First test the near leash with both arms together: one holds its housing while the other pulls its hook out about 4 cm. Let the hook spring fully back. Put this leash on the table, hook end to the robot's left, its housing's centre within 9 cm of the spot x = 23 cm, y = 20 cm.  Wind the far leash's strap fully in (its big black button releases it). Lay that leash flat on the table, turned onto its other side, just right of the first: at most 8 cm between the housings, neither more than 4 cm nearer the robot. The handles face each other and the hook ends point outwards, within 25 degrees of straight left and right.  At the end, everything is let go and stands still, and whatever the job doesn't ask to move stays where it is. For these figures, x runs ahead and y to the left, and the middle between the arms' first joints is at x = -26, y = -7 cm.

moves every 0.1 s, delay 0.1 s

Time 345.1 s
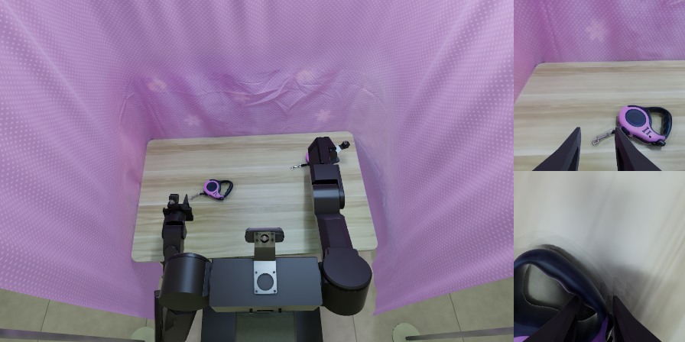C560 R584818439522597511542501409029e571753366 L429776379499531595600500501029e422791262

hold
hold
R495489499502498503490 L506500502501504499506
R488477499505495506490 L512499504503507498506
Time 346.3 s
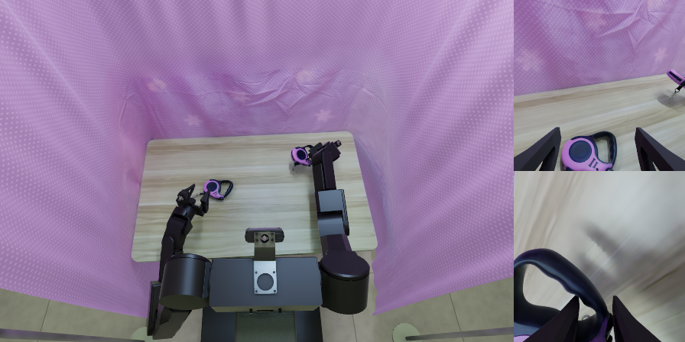C560 R560803435471589534557545431029e578774347 L450771386540510591591490461066e415789270

R482473496517488511490 L528506512504515495513
R476475494516488514490 L528506512503514495509
R474477493515489515490 L528507512503515494510
R471480492514489515490 L529506511504515494506
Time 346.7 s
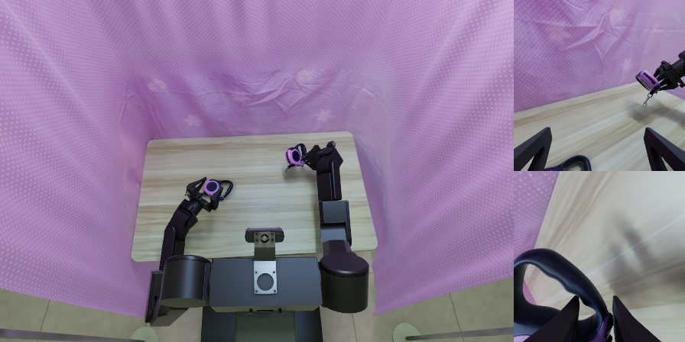C560 R551797432447573543555569452029e580780339 L461770390560498580580489441081e412789280

R467479493514488516490e498510487 L527508513503514495507
R468478492514488516490e501507488 L528507512503515495505
R476482492514489512490 L528506513503515495506
R475482491514488514490 L528506513503515494500
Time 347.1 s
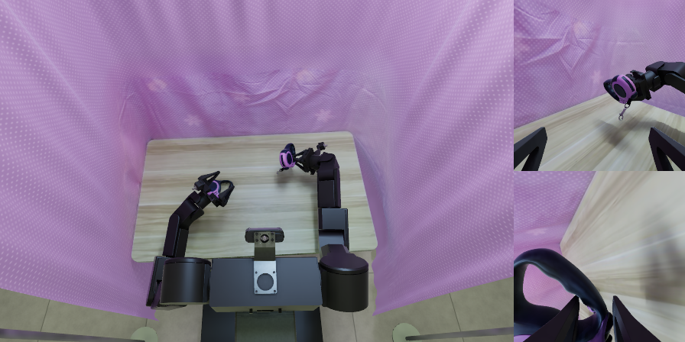C560 R538791429423548542541588475029e578785334 L473769394575486564563490423089e412789293

R474484492513489515490 L529506512503515494500
R469488491511488516490e494503498 L530507513503515494500
R468492490510488516490e496501500 L533507513503515494500
R471497490510488512490 L534507514503515494500
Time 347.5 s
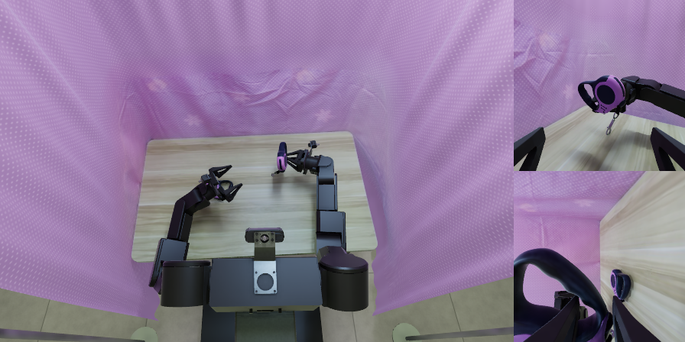C560 R528782426408518535520598501029e575787331 L483767398586474544544494410091e413787308

R470494490509487513490 L533506513503515494500
R466491491509487515490 L533505514503515494500
R470491494509489513490e494493514 L529505512502512496500
R476489498508491510490e502489517 L525504510500510496500
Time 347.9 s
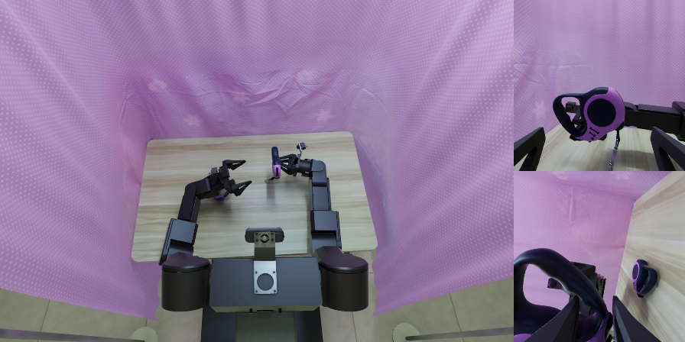C560 R517780421402493520497598517028e571787332 L494767402591464522523500403091e420784325

R485496498505493503490 L519506505500508498500
R492497500503496502490 L515506504499505498500
R494496499502497501474 L511505500499503499500e501494509
R496494501502498500474e506494506 L509505499e499496505
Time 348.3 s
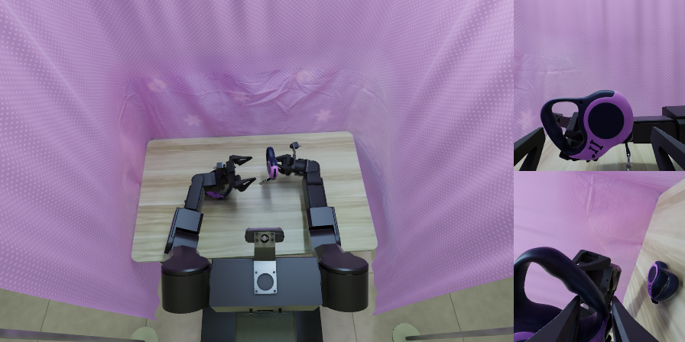C560 R513779420402484512487597522027e571785336 L498767405591461513516502401091e424780333

R495491501502499500474e506495506 L506505497
R496495501502499497490 L501504500
R502495501502499498490 L501505500
R501495500 L501505499
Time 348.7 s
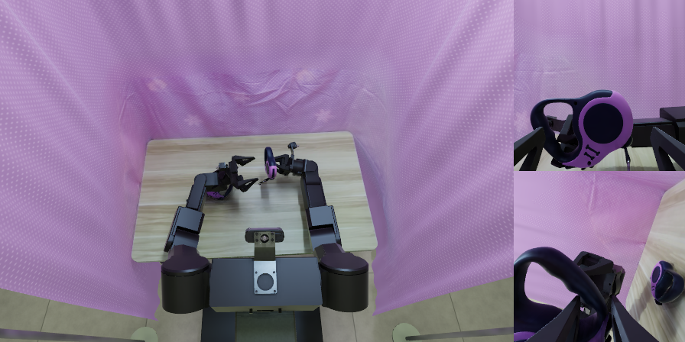C560 R511779420402483511486597522027e571784337 L500767404591460512514502401091e424780334

R499494501 L501504499
R499496500 L501502499
R499499500501500500477
R500499500501500500477
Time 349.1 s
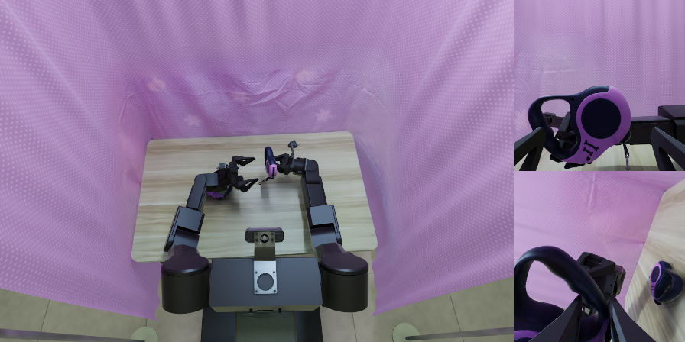C560 R511778420402484510486596523024e572784337 L500768404591460512514501401091e424780335

R500499500500500500477
Le489492505
Le479482510
L500501498e475475514
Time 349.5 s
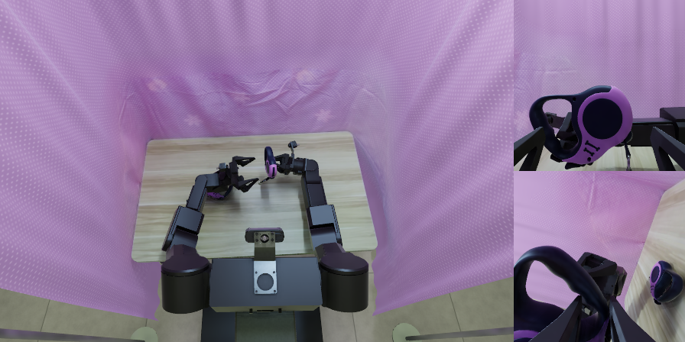C560 R511778420402484510487597523024e572784337 L500769405591460513515500401091e422778335

L500496499e477473516
L503496498e479470518
L500498498e478466519
L497501500e478462521
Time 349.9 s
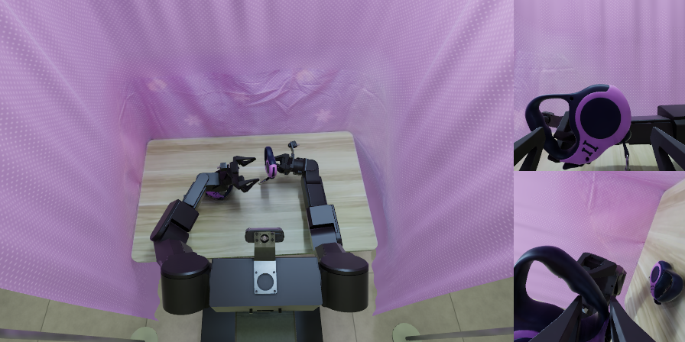C560 R511778420402484510487597523024e572784337 L501768404591460512513501401091e415769341

L496503500e481460522
L497504500e486459523
L497504500e489456525
L496504501e492459523
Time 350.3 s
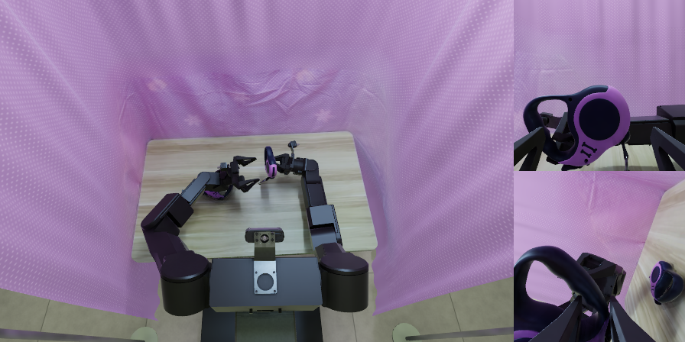C560 R511778420402484510487596523024e572784337 L502768404591460511512501401091e410760347

L495503502
L495503501
L496502502
L497501501
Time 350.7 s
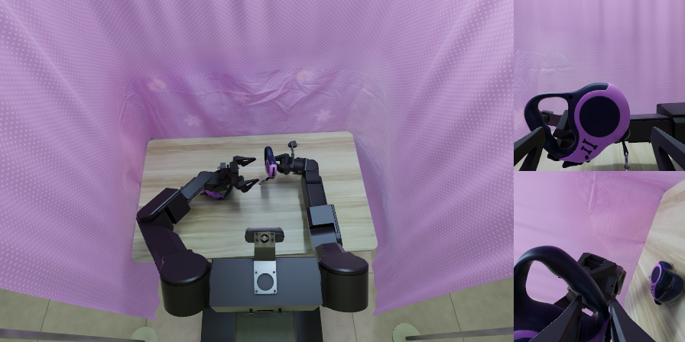C560 R511778420402484510487596523024e572784337 L501768404591461511513501401091e409753350

L498500501
L498499501
hold
hold
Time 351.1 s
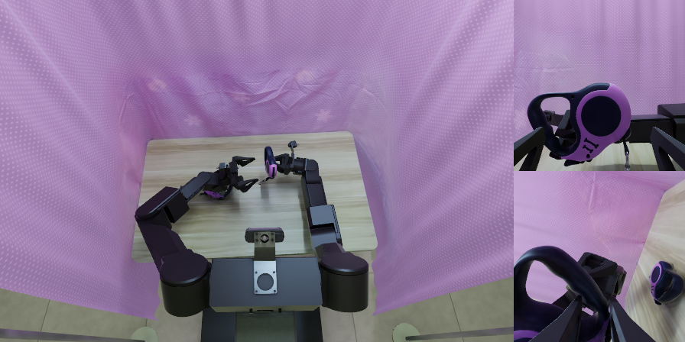C560 R511778420402484510487596523024e572784337 L500768404591461512513501401091e408751351

hold
hold
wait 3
L507498501495500499500
L513496502489500499500
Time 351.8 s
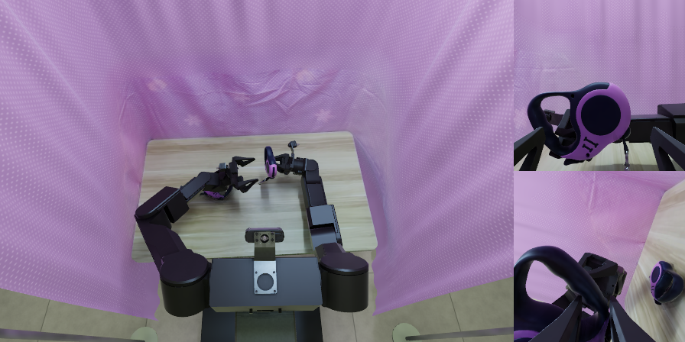C560 R511778420402484510487596523024e572784337 L500768405591461514514499401091e408751352

L525498500490502499500
L534498498492503499500
L539499498495503499500
L535499499
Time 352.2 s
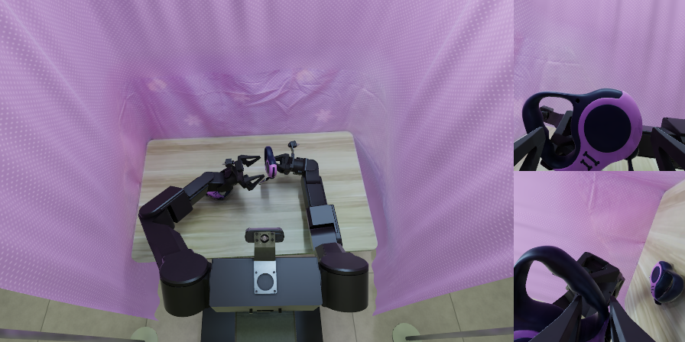C560 R511778420402484510487596523024e572784337 L508767406591462519514485402091e411752353

L522499502
L514500503
L507502503
L507502502
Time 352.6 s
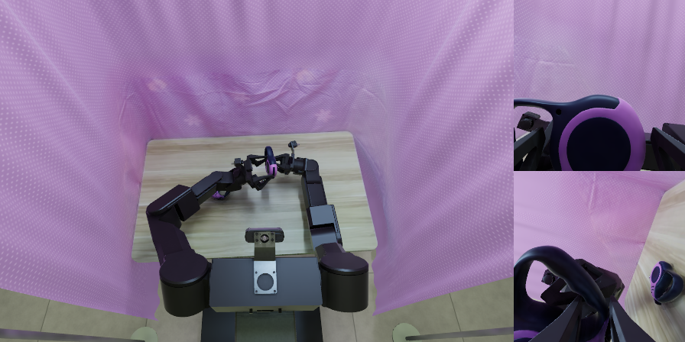C560 R511778420402484510487596523024e572784337 L515766406591462517512485402091e416753355

L506502502
L505502502
L505502502
L505502502
L504502501
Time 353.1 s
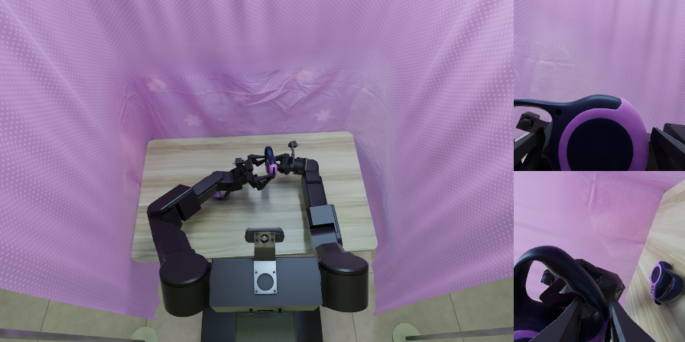C560 R511778420402484510487596523024e572784337 L516766406591462517513485402091e417753355

hold
hold
hold
hold
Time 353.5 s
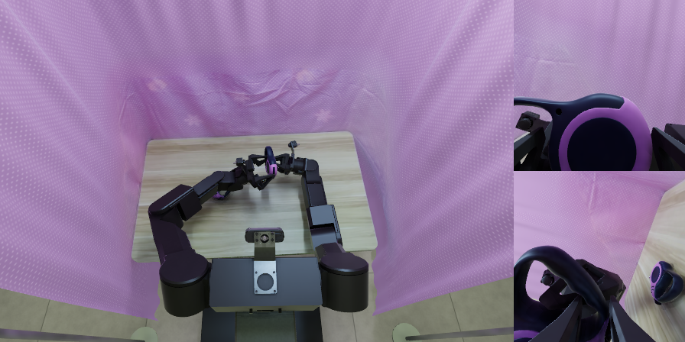C560 R511778420402484510487596523024e572784337 L516766407591462518513485402091e418754356

hold
L500500500500500500460
L500500500500500500460
L500500499500500500460
L500500500500500500460
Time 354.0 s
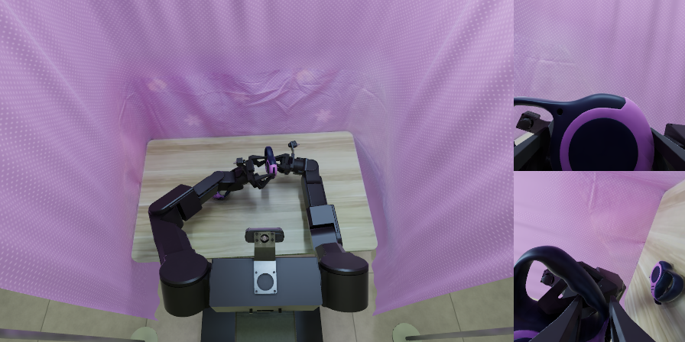C560 R511778420402484510487596523024e572784337 L516766407591462518513485402082e418754356

L500500499500500500460
R500500500500500500519
R501501500500500500519
R501501500500500500517
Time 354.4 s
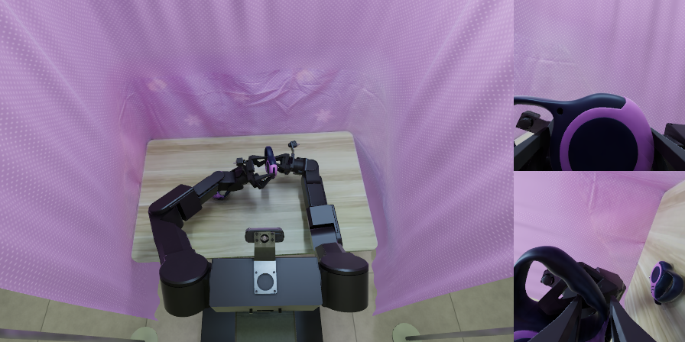C560 R511778420402484511487596523031e572784337 L517766407591462518513485402081e418754356

R502501499500500500505e514494503 L500500500500500500460
R511502498e522493502 L499501500500500500460
R520505496501498497500 L500502500500500500460
R537504497505504493500 L499505501501495504490
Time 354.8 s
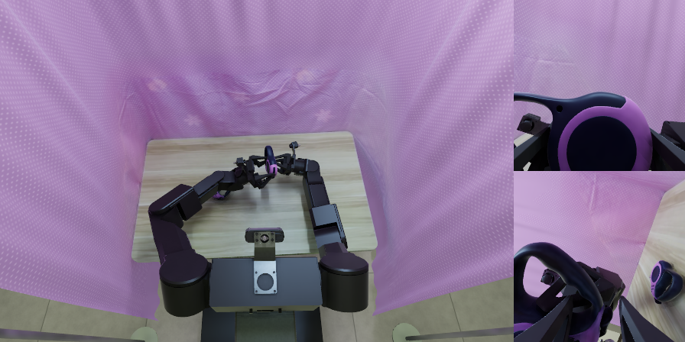C560 R513778419402483510486596523040e578782337 L517766406591462517512485402080e418754356

R549505497509509488500 L500508501503491508490
R551506494512512483500e550494477 L499508492505489510490
R545509493512514482500e547494474 L497513491507485515490
R532507490511509482500 L497513489507485515490
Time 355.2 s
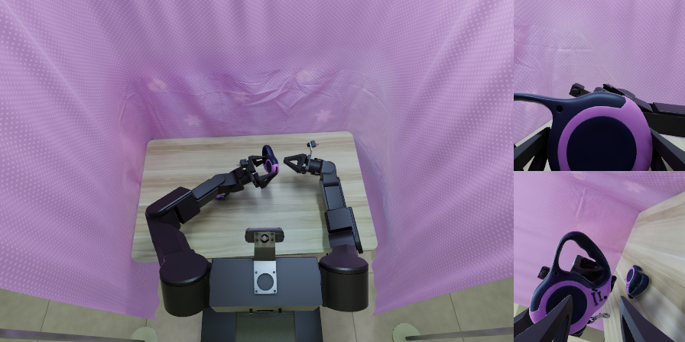C560 R531779420403498524507593536040e590780333 L517772410592477533532495405080e415755353

R523501491510507489500 L500508489507486514490
R514501494507505492500 L502507489507485515490
R512503495503503494500 L502508489507485515490
R511502497501502497500 L501510488502484513490
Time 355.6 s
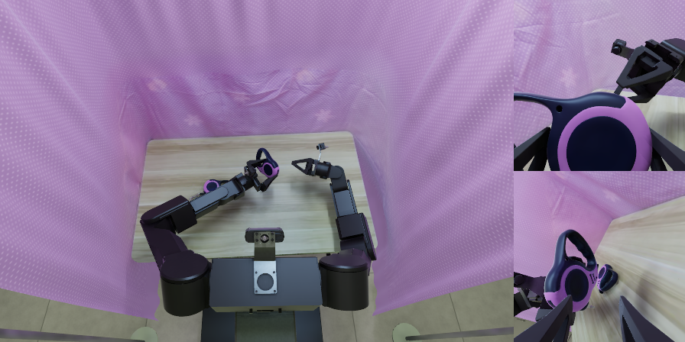C560 R538780418406510532525585546040e599779327 L516778412583496556556517419080e411758349

R507502498 L502514489498482512490
R504503498 L506512487493482509490
R504504498 L513509486489483505490
R504503498 L514505487489484503490
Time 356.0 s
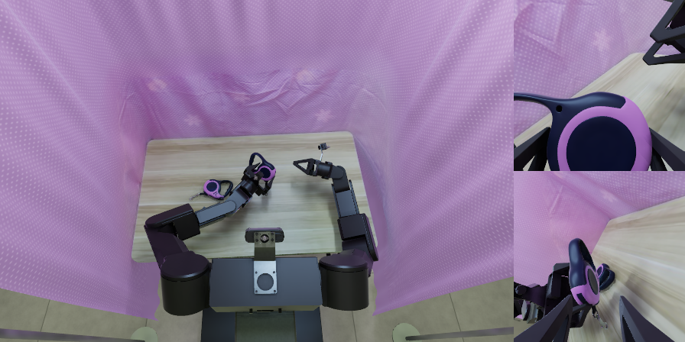C560 R539780418406511533527584547040e600779326 L512786412559517579575526439080e415764346

R504503499 L511508490487482502490
R503501500 L509509491487481502490
R503501500 L511510491487482502490
R501501500 L509511494486482503490
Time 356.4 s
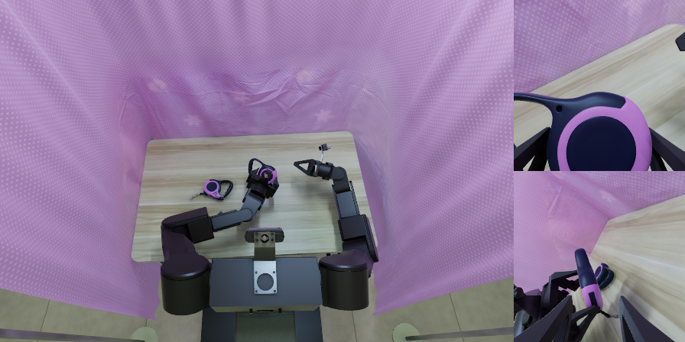C560 R540780417407512534527585546040e601779325 L513790411530536588590521461079e428769348

L504514498486481505490
L499512503487480504490
L497508507488480502490
L489512507487481497490
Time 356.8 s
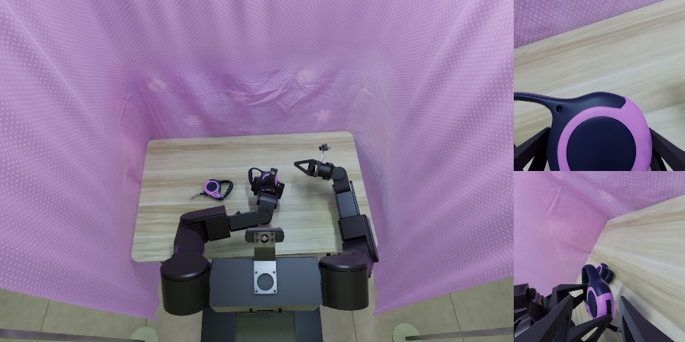C560 R540780417407512534527585546040e601779325 L512798408502559581597517485079e442770352

L481517506485483493490
L473522504483481490490
L471523503483481489490
L487529499484484489490e506519482
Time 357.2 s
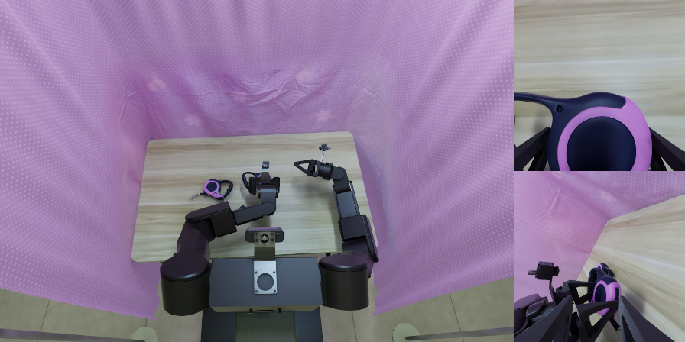C560 R540780417407512534527585546040e601779325 L506804409491575565600506506079e447771353

L500529499487486490490e518521481
L509529496491492493490
L506524498496497497490
L498519499498497499490
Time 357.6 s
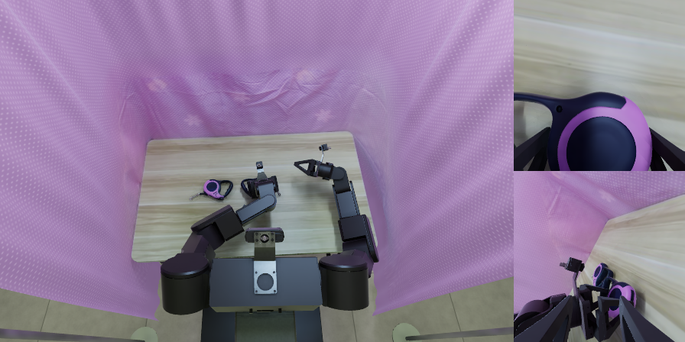C560 R540780417407512534527585546040e601779325 L506813410492585553598496520079e451777347

L496515498498498499490
L500508497
L501504498
L501502498499499500514
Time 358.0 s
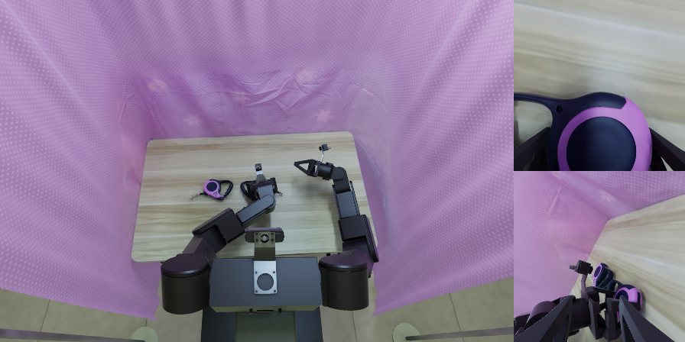C560 R540780417407512534527585546040e601779325 L505818409492585552598496522079e452779345

L501502498499499500514
L501500499500500500513
hold
L500493495502500500500
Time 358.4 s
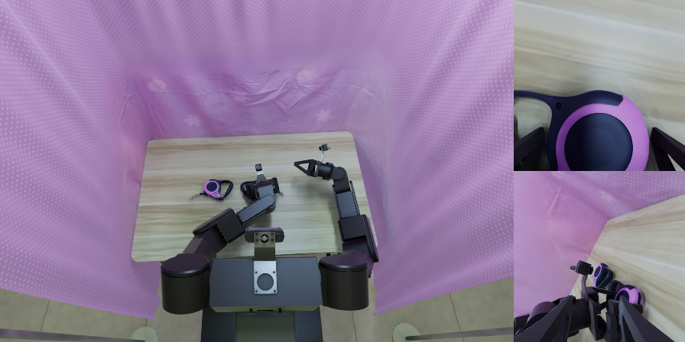C560 R540780417407512534527585546040e601779325 L505818409492586551597496522091e452779345

L501486491505500501500
L501471486511504502500e489503496
L496462482516507503500e480502496
L491463479517510502500
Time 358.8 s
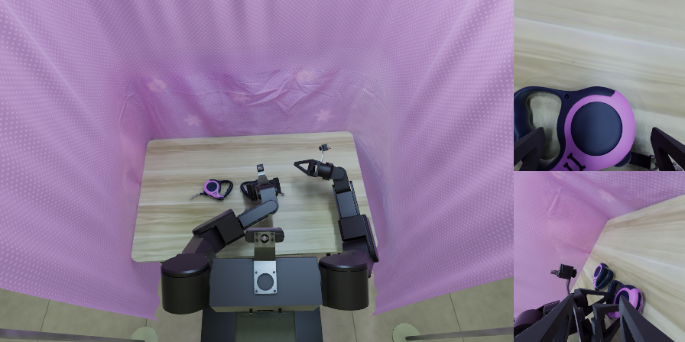C560 R540780417407512534527585546040e601779325 L506809406490579560598496521091e450779345

L488463478518513505500
L489468481514511503500
L493472485512510502500e478509483
L494476492510506502500e487513480
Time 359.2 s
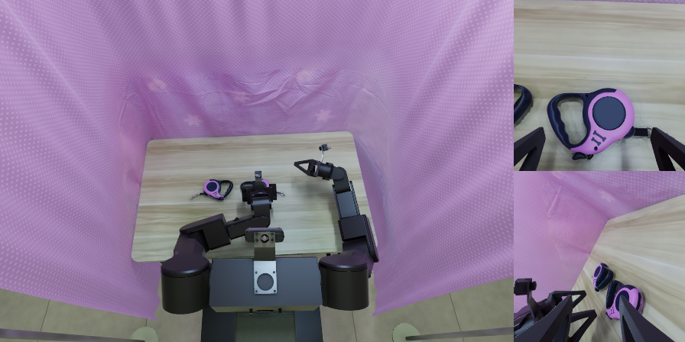C560 R540780417407512534527585546040e601779325 L502795400496562578600500505091e440778344

L494492488503502498500
L494496495
L493497498
L495499499
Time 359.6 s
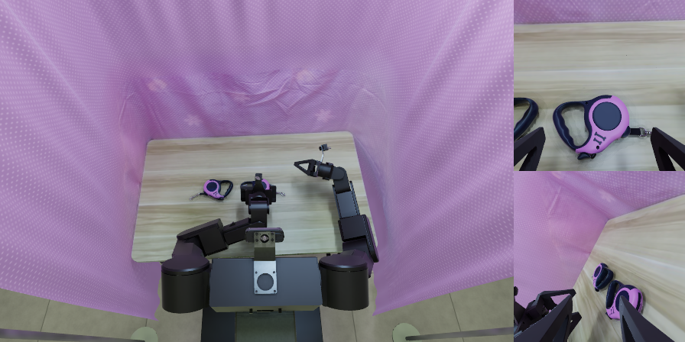C560 R540780417407512534527585546040e601779325 L502790397499558582600500501091e438781340

L495500499
L495499499
L495500499
L496500499
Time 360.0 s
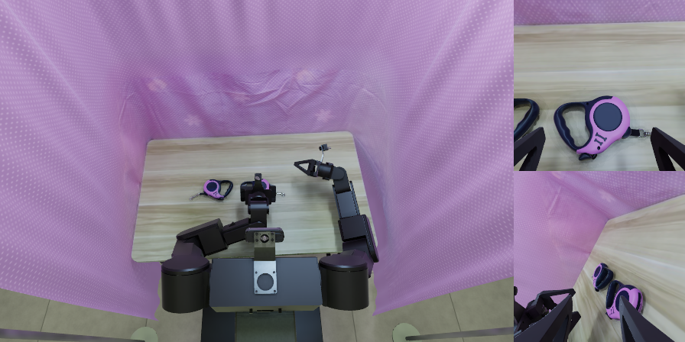C560 R540780417407512534527585546040e601779325 L501790397499557582600500501091e437781340

L498501498
hold
hold
hold
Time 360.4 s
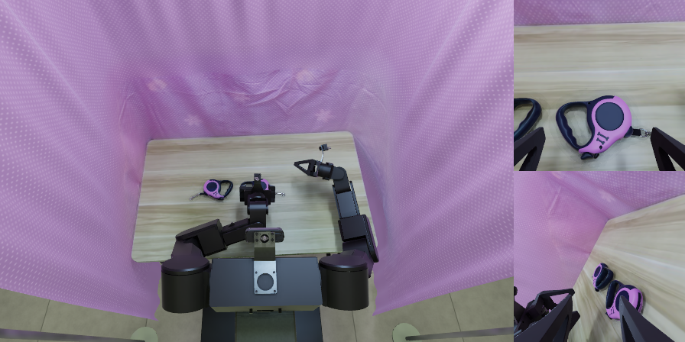C560 R540780417407512534527585546040e601779325 L501790397499557582600500501091e437781339

hold
hold
hold
hold
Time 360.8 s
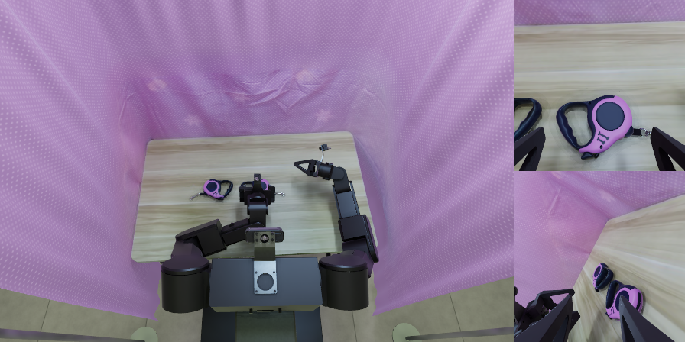C560 R540780417407512534527585546040e601779325 L501790397499557582600500501091e437781339

hold
hold
hold
hold
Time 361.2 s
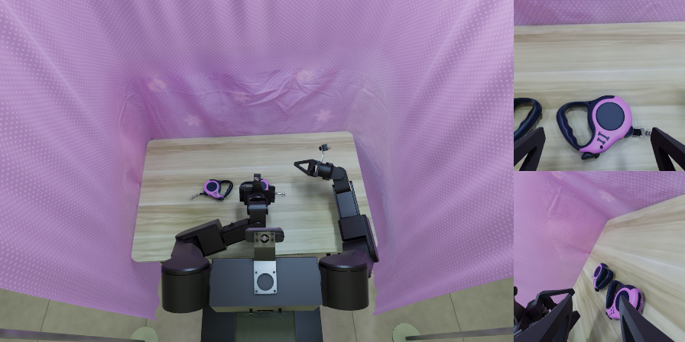C560 R540780417407512534527585546040e601779325 L501790397499557582600500501091e437781339

hold
hold
hold
hold
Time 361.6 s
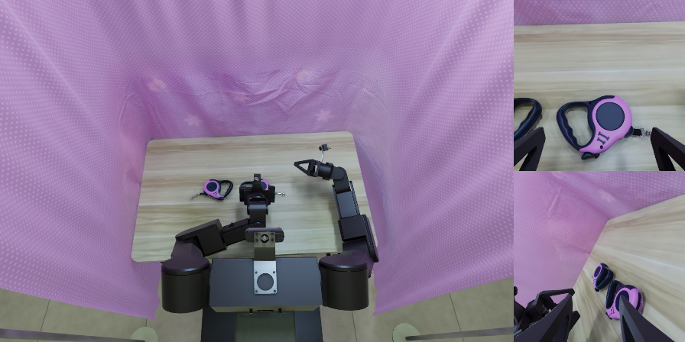C560 R540780417407512534527585546040e601779325 L501790397499557582600500501091e436781339

done
